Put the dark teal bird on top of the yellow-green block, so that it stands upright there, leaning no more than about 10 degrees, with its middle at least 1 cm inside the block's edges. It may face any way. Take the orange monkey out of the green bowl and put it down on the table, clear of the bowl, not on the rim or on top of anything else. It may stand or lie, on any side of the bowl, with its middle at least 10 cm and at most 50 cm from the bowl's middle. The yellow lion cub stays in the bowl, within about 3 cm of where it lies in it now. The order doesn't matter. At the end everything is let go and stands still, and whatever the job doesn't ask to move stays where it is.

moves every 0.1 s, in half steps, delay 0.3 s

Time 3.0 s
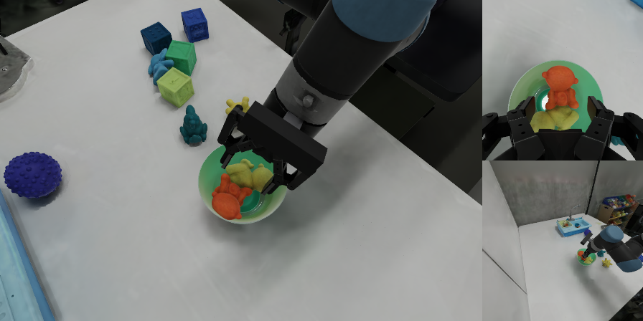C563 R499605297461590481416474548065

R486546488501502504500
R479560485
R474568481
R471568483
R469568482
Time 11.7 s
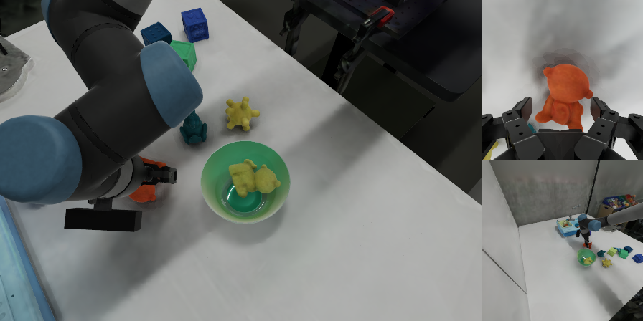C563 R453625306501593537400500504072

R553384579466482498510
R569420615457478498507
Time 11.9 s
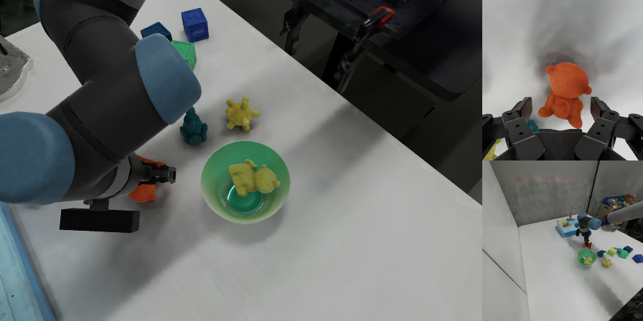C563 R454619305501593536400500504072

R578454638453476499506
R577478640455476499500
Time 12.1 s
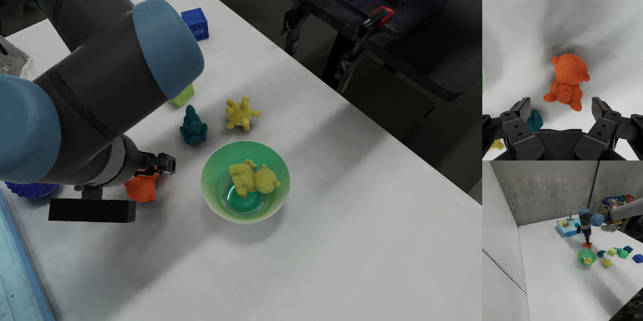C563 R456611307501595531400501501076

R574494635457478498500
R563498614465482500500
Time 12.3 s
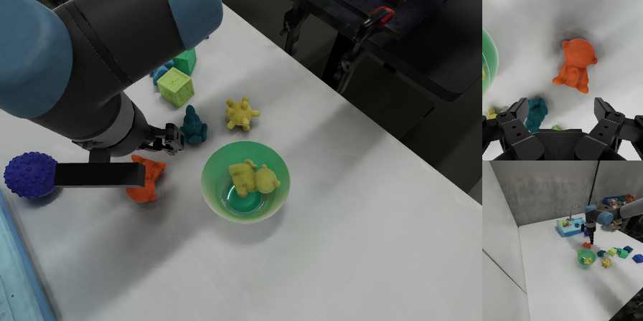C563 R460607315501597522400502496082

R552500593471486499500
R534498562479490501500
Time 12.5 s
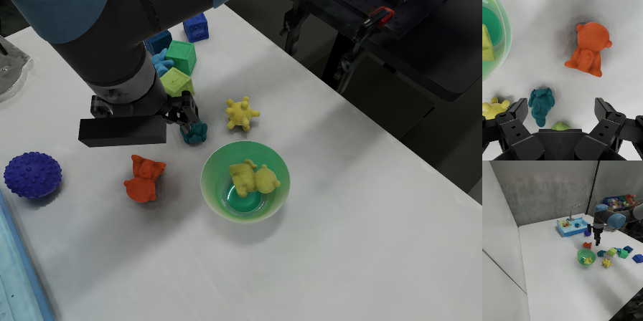C563 R465606323500599513400501491082

R522496538487494501500
R509496521492496500500
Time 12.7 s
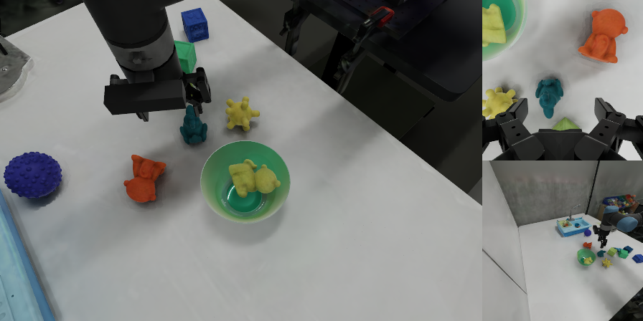C563 R469607330501600506401501487082

R504494509
R499494504
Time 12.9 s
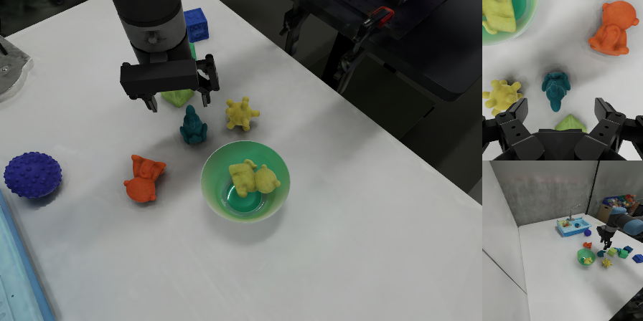C563 R471607334501600502401501486082

R498494501
R498494501
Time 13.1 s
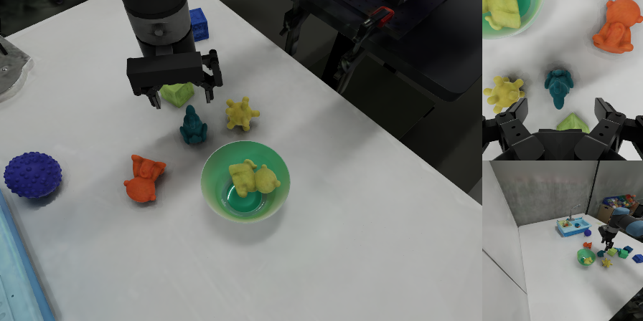C563 R471607335501600501401501485082

R498496500
hold
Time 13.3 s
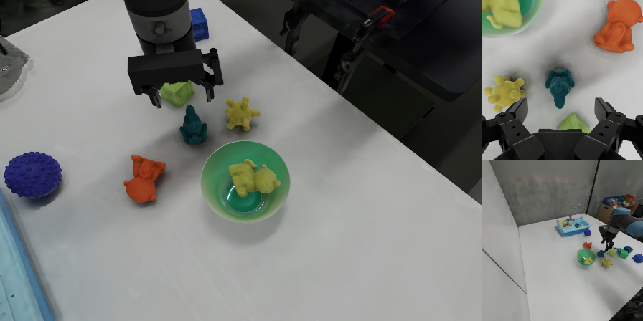C563 R472607335501600500401501485082

hold
hold
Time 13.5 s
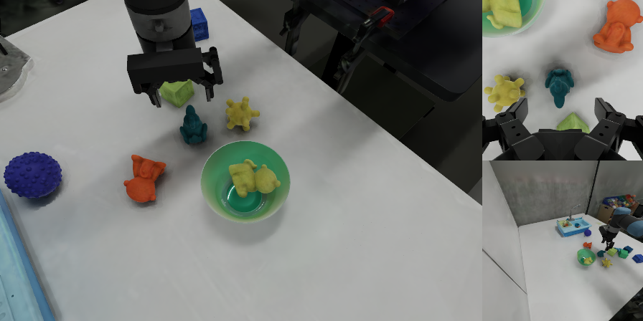C563 R471607335501600500401501485082

hold
R505528495
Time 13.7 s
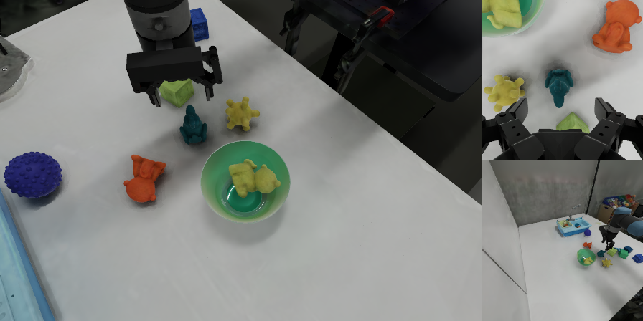C563 R471606335500600500401500485082

R510554492
R510578492
R512596493
R509602496
R507604498
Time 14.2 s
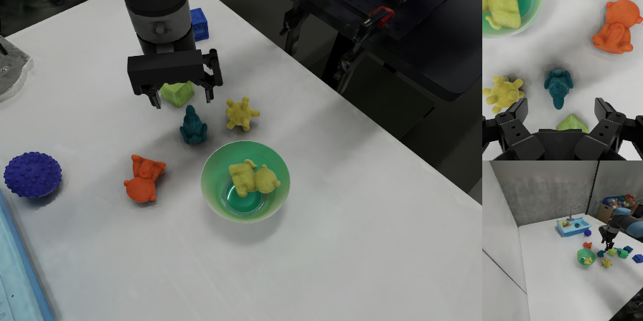C563 R471609334500600500401500485082

R506590499
R506578499
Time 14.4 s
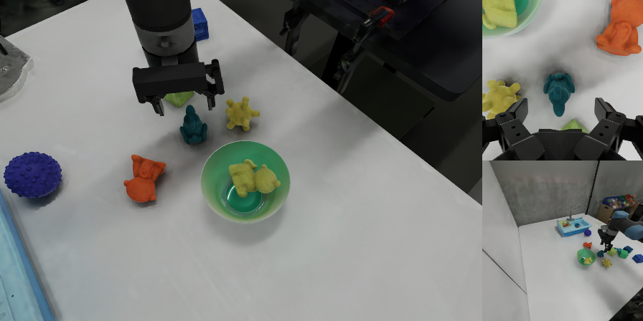C563 R472615334500600500401500485082

R506556501
R506538501
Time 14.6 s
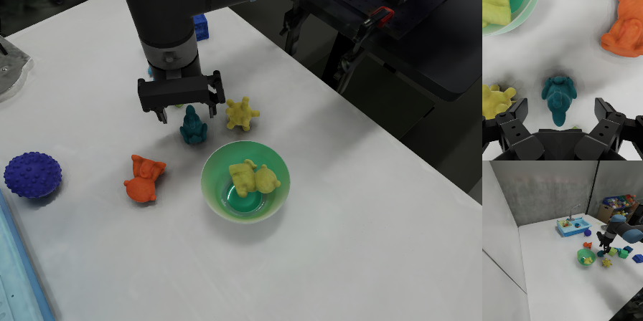C563 R472621334500600500401500485082

R504524501
R504514501
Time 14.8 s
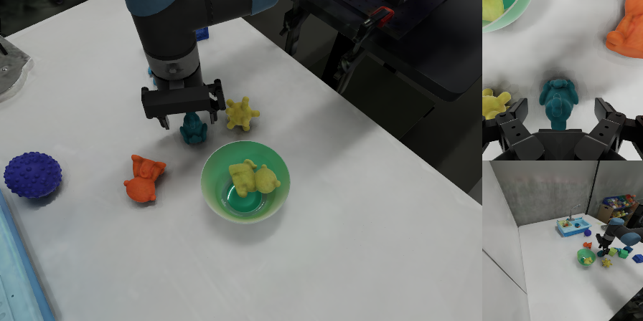C563 R472625334500600500401500485082

R504510501
R504508501
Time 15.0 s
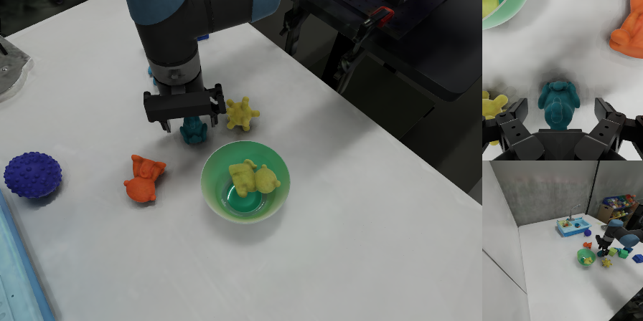C563 R472626334500600500401500485082

R502504500
hold
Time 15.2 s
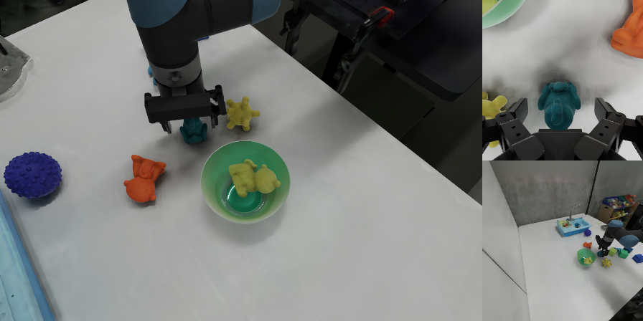C563 R472627334500600500401500485082

hold
hold
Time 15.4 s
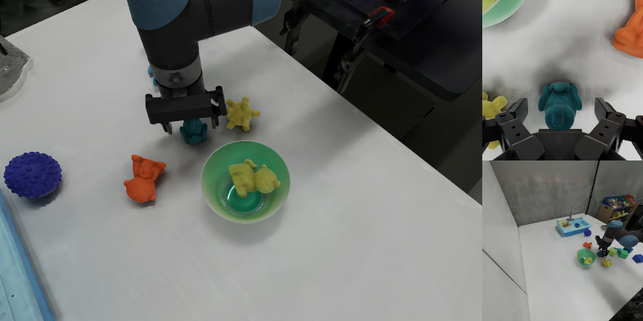C563 R473628334501600500401500485082

hold
R500498500500500502460
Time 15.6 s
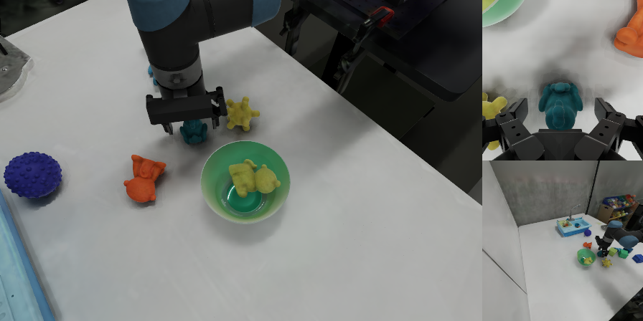C563 R473628334501600500401501485082

R500498500500500502460
R500498500500500502460
hold
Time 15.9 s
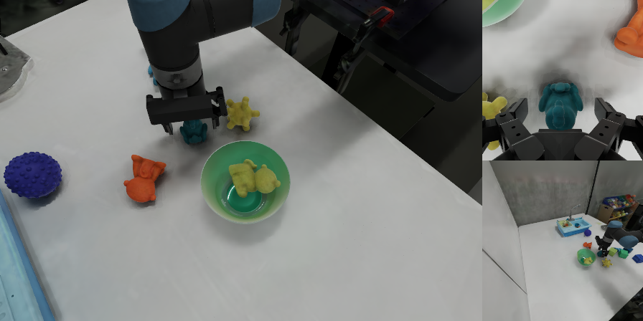C563 R473628334501600500401501485082

R500498500500500500460
R500498500500500500460
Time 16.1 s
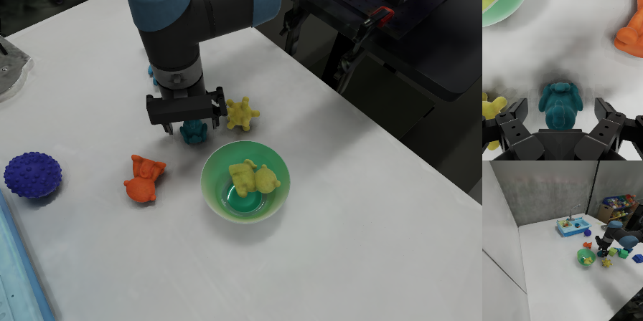C563 R473628334500600500401500485070

R500498500500500500460
R500498500500500500460
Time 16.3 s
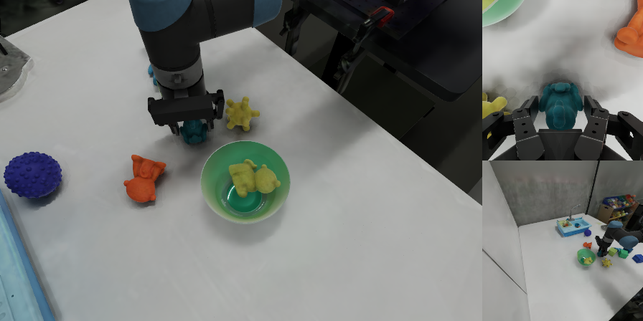C563 R473628334500600500401500485045

R500498500500500500460
hold
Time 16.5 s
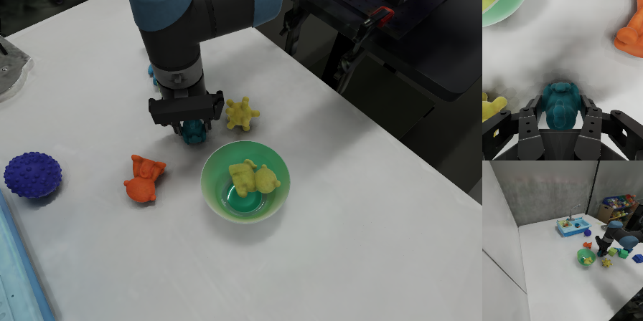C563 R473628334500600500401500485046

hold
hold
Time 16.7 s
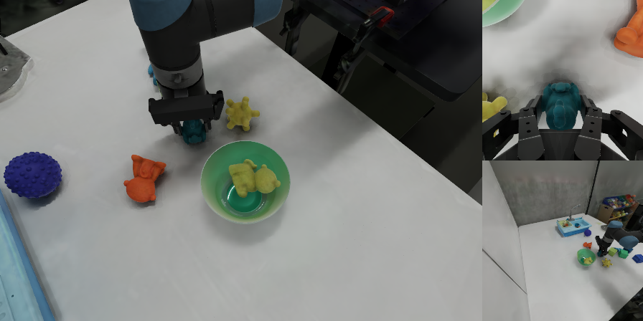C563 R473627334500600500401500485046

hold
R500482500
R500462500
R500422500
R500386500
R490368522
R479360544
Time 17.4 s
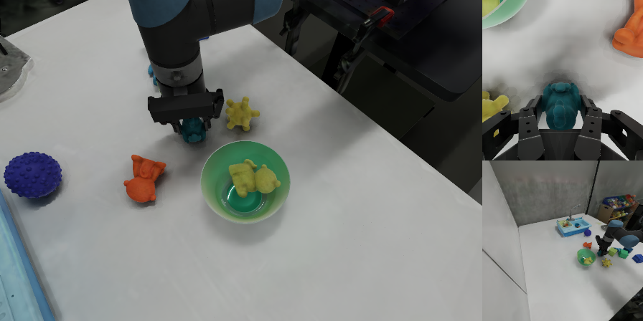C563 R473625334500600500401500485046

R461392583
R448426615
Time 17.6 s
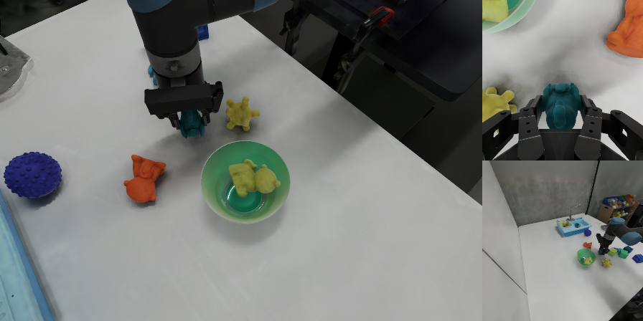C563 R473618334500600500401500485046

R442464628
R442490630
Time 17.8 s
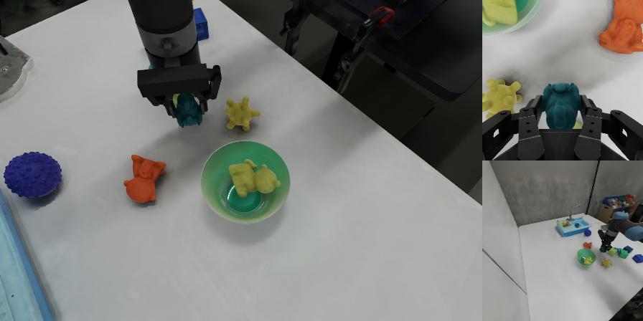C563 R471609337500600500401500485046

R451508610
R460516591
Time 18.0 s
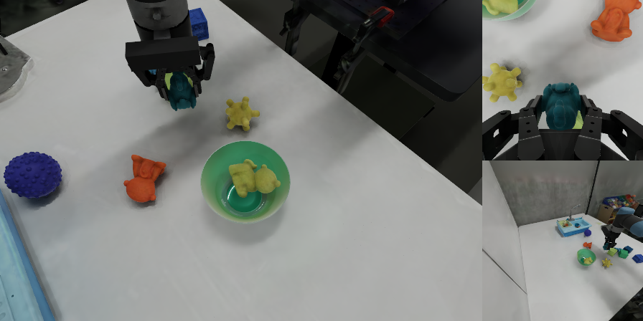C563 R468605344500600500401500485046

R473516561
R482512539
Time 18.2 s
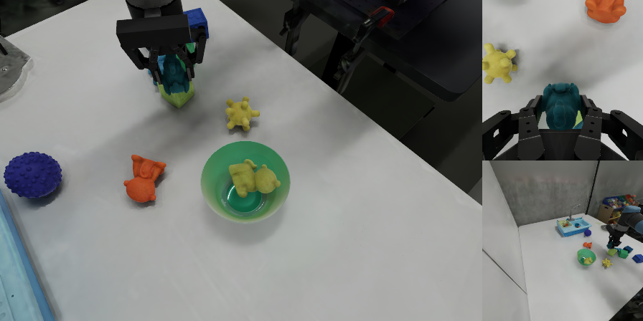C563 R465605351500600500401500485046

R491510520
R495508511
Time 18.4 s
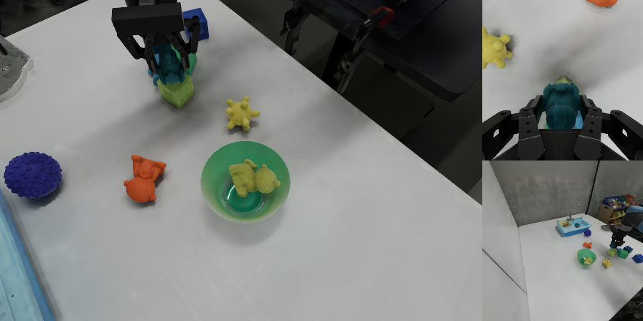C563 R462606356500600500401500485046

R499508506
R499508504
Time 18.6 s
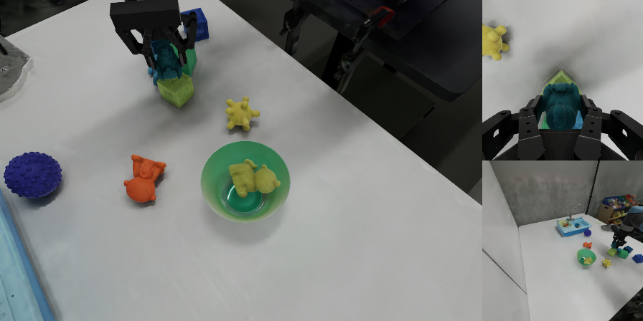C563 R461606358500600500401500485046

R500506502
R500504502
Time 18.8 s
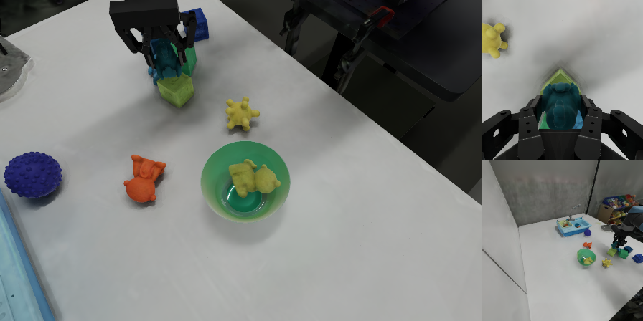C563 R461606359500600500401500485046

hold
hold
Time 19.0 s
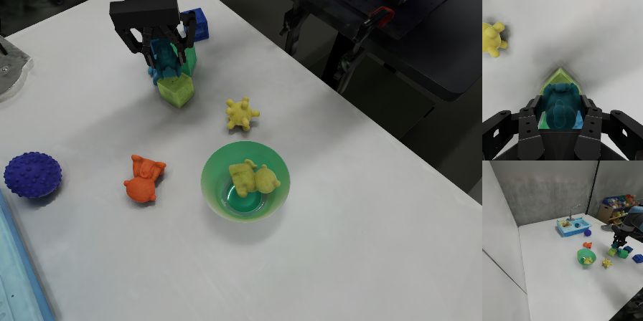C563 R461607359500600500401500485046

hold
hold
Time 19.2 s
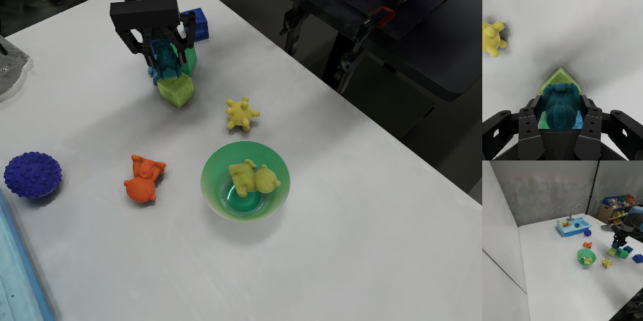C563 R461607359500600500401500485046

hold
R500514498
R502528499
R502536499
R502538500
R502536500
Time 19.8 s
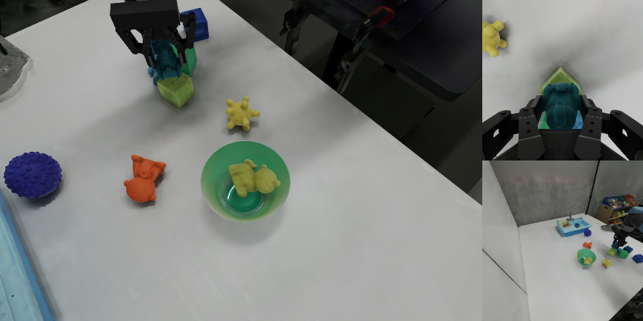C563 R461608359500600500401500485046

R500532500
R500524498
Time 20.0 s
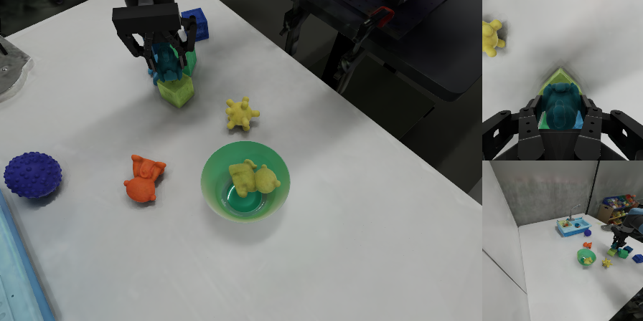C563 R461610359500600500401500485046

R500516498
R500510498
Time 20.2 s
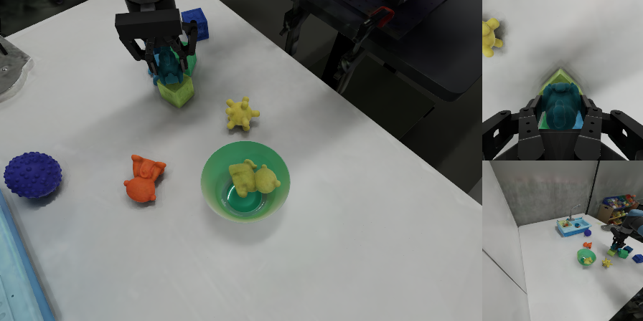C563 R461612359500600500401500485046

R500504500
R500502500
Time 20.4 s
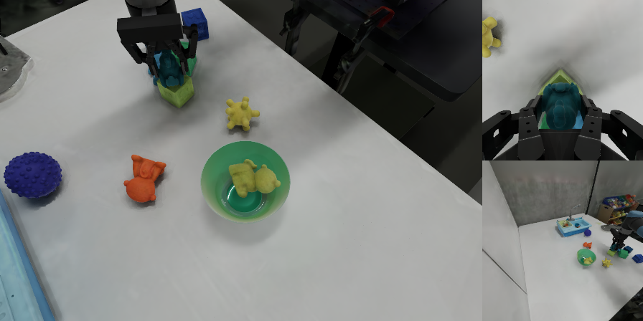C563 R461613359500600500401500485046

hold
hold
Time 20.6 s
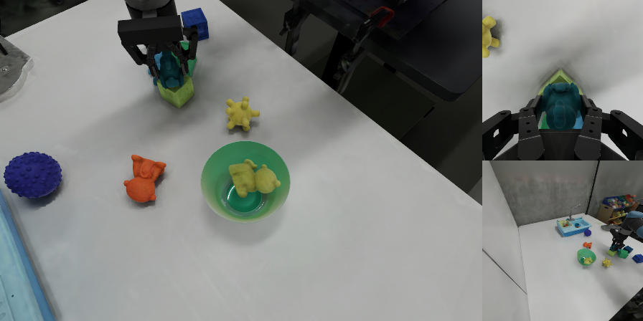C563 R461614359500600500401500485046

hold
R502500499500500500536
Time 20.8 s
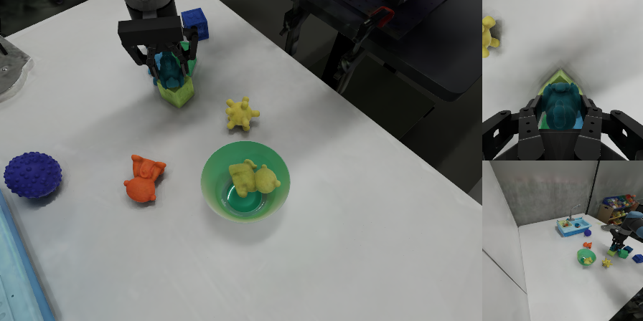C563 R461614359500600500401500485046

R500500500500500500536
R500500500500500500536
R500500500500500500536
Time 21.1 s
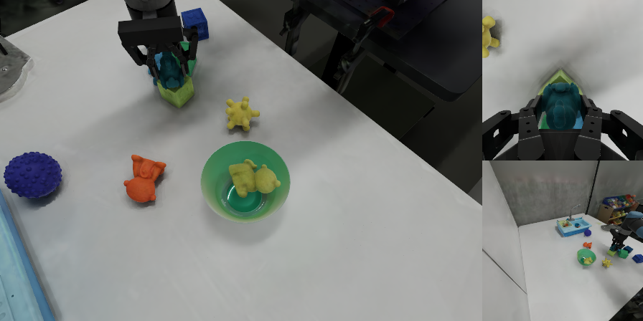C563 R461614359500600500401500485046

R500500500500500500532
R500500500500500500518
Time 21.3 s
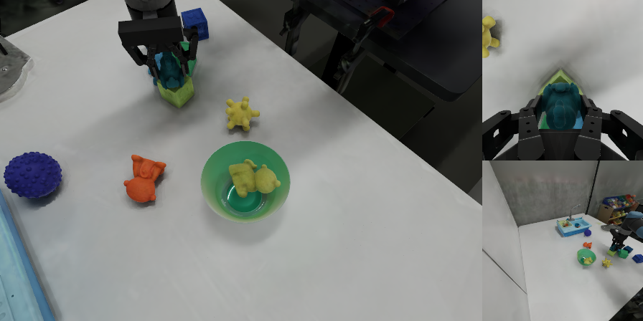C563 R461614359500600500401500485050

hold
hold
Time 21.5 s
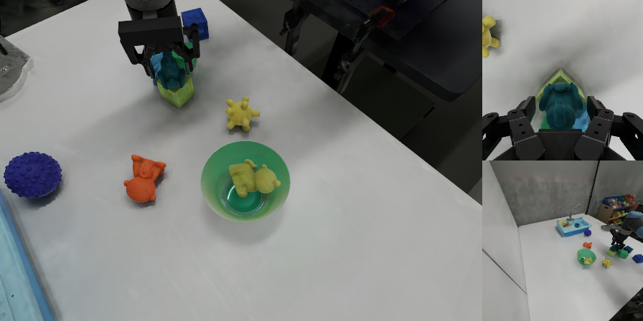C563 R461614359500600500401500485078

hold
hold
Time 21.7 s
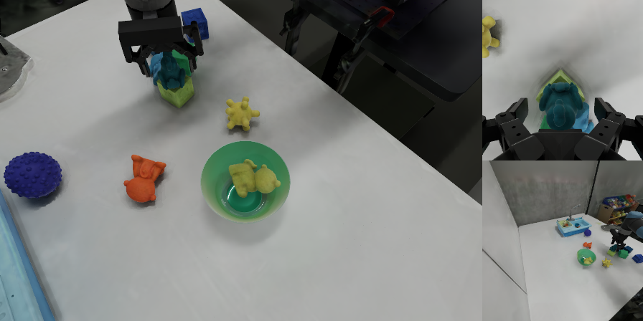C563 R461614359500600500401500485082

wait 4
R500478500
R500456500
R500416500
R498382500
R498366500
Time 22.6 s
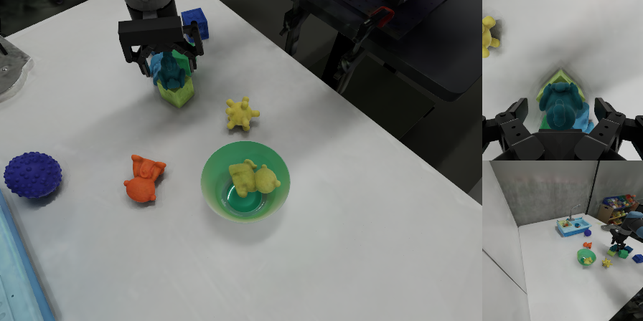C563 R461613359500600500401500485082

R498358500
R498372500
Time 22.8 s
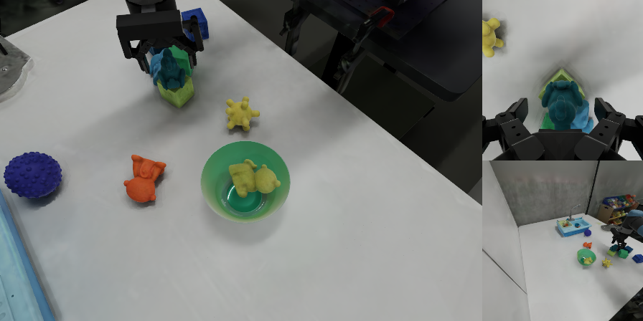C563 R462609359500600500401500485082

R498388500
R496420499
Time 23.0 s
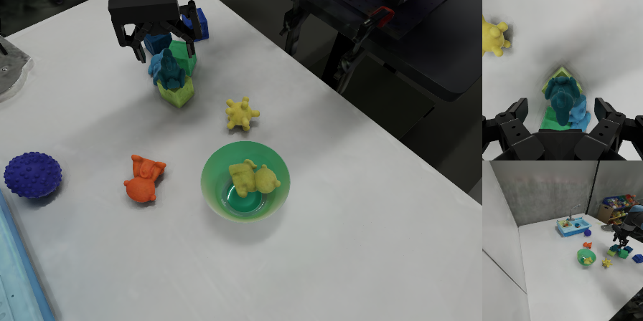C563 R462601359501600500401501485082

R496446499
R496468499
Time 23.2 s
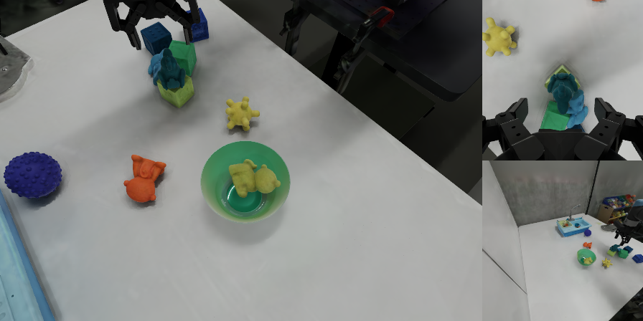C563 R462593359501600500401501485082

R496480499
R496486499
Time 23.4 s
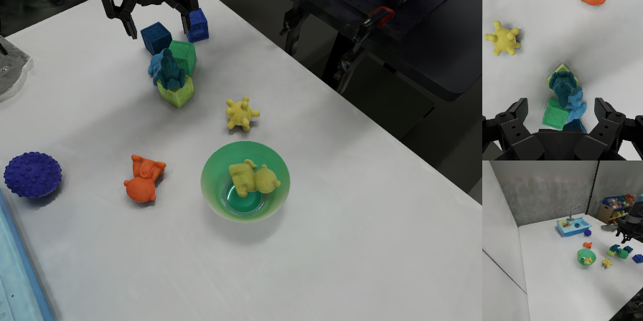C563 R462589359501600500401501485082

R496490499
R498494500
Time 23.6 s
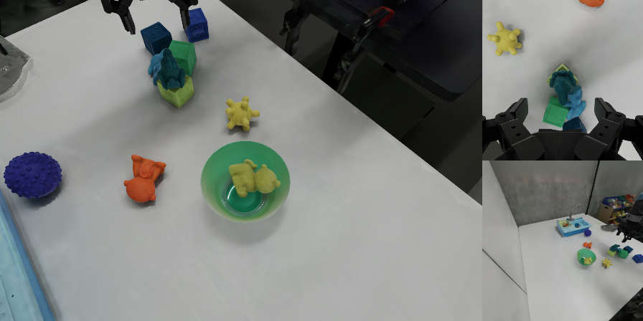C563 R462588359501600500401501485082

hold
hold
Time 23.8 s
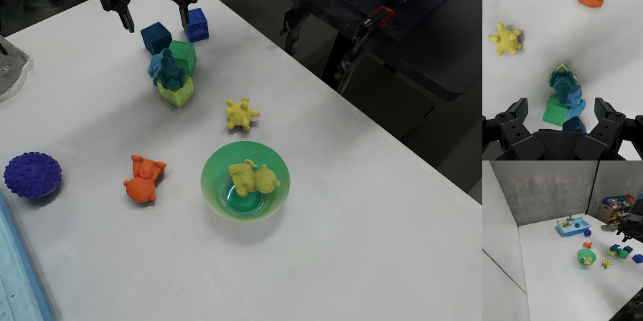C563 R461587359500600500401500485082

hold
hold
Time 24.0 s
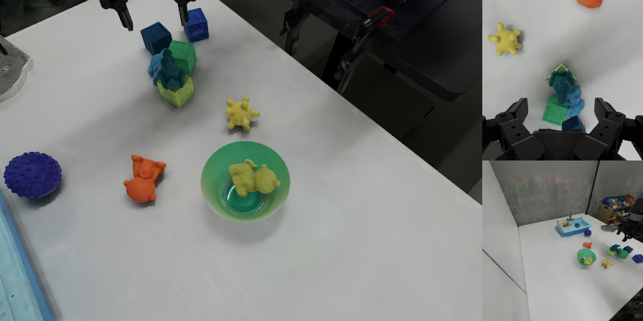C563 R461586359500600500401500485082

hold
hold
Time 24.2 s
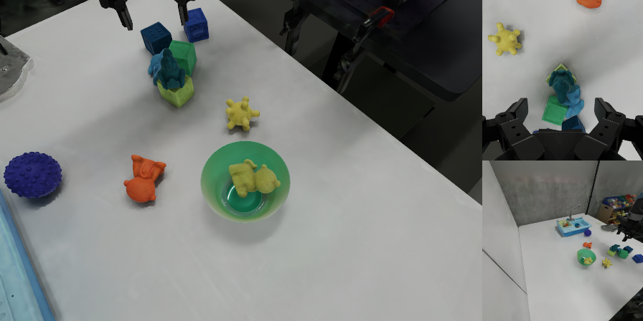C563 R461586359500600500401500485082

hold
hold
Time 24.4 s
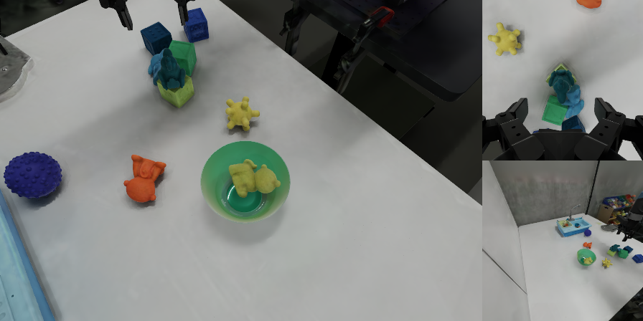C563 R461586359500600500401500485082

hold
hold
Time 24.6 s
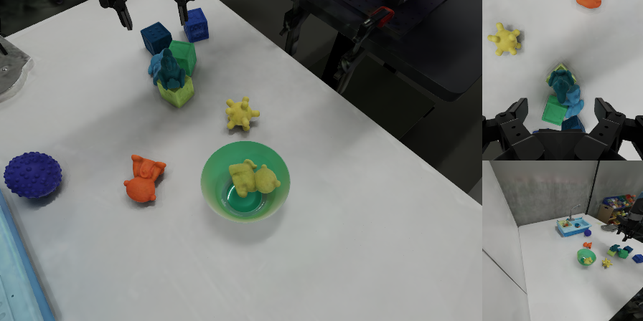C563 R461586359500600500401500485082

hold
hold
